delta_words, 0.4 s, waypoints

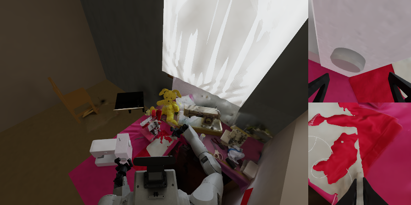R 185 1283 750, -58 81 8, 13 0 99, 9. L -270 1165 421, -5 58 81, 86 -39 33, 90. Camera 1321, -1 71 70, 100 2 0

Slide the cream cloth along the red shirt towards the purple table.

R right 1 down 4 away 6 ccw 1 close 9 L right 2 up 1 away 2 close 1
